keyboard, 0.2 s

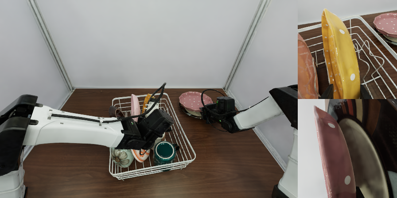R 303 537 557, -21 48 85, 13 87 -47, 17. L 18 443 398, 15 47 87, 98 5 -20, 33. Camera 582, 0 63 77, 100 0 0

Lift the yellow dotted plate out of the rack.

R> x17 L> f1 w1 x1
